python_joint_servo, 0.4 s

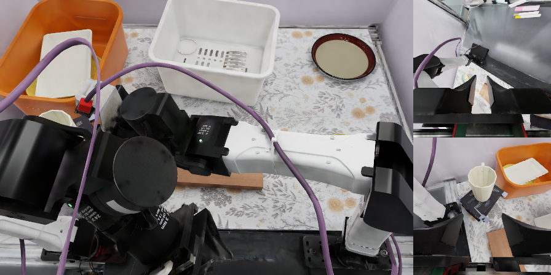R joints 73 103 86 -3 0 0, 157 222 253, 27 90 -35, 96 -29 0, 91. L joints -95 69 93 -63 24 62, -69 4 361, -46 -66 -59, -36 75 -56, 26. Camera -118 8 775, 48 2 -88, 3 -100 -1
right.servo_j([1.276, 1.800, 1.501, -0.052, -0.004, 0.007])
right.gripper.move(0.091)
left.servo_j([-1.663, 1.212, 1.624, -1.103, 0.419, 1.086])
left.gripper.move(0.026)

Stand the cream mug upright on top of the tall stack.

right.servo_j([1.277, 1.797, 1.496, -0.040, -0.005, 0.013])
right.gripper.move(0.092)
